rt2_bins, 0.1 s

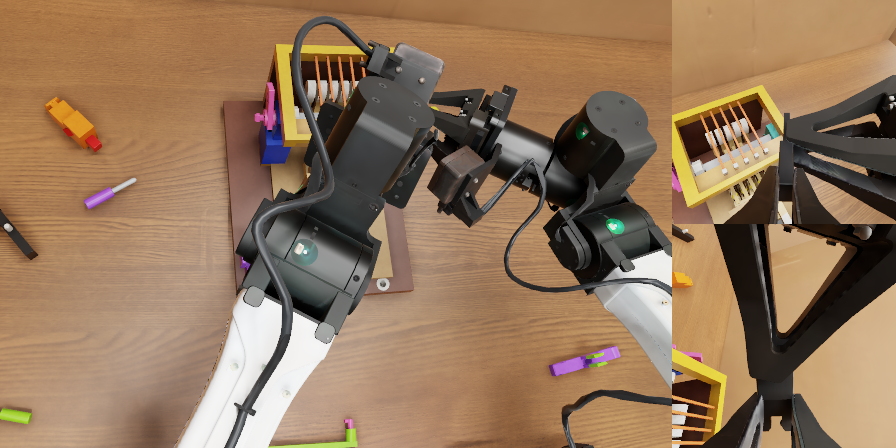R 416 -13 338, 49 85 -17, 36 -1 93, 17. L 394 16 350, 69 -48 -54, -48 -86 16, 8. Camera 140 206 860, 27 -23 -93, -6 -97 23

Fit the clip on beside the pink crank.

0 128 128 128 128 128 128 121 128 127 129 127 128 127 255
